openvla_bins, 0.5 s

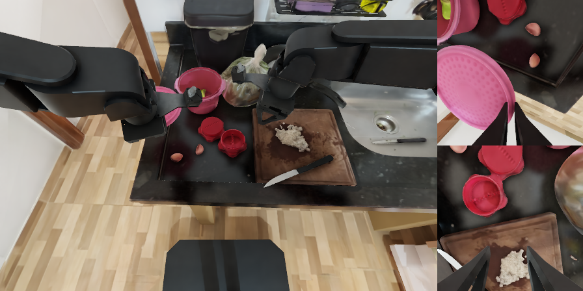R 111 -77 477, -18 45 87, 26 -84 49, 43. L -137 -42 411, -6 22 97, 26 95 -20, 8. Base. Camera 479, -1 -50 -86

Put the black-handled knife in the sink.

200 186 109 127 81 37 112 163 87 155 128 127 132 0 128 128 128
